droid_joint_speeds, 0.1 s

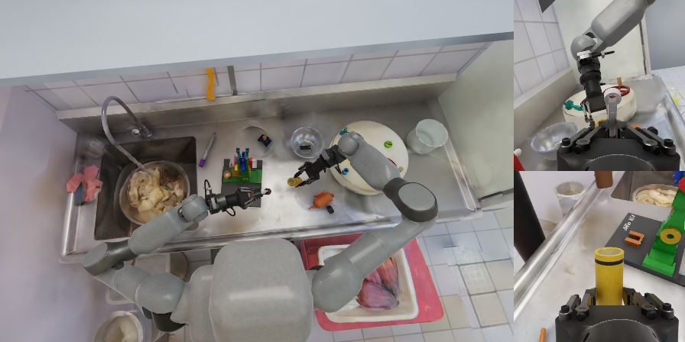R joints 42 29 -104 78 53 25 -73, 413 -236 133, -25 66 -71, 93 36 1, 38. L joints 22 -35 32 -125 -41 13 17, 349 -93 269, 22 -95 -23, -97 -18 -19, 11. Camera 75 -44 1285, 34 -2 -94, -10 -100 -2

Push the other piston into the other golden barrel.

[-0.19, 0.07, 0.02, 0.11, 0.44, -0.18, 0.06, 1.00, 0.43, -0.75, -0.23, 0.43, -0.22, 0.11, -0.07, 1.00]
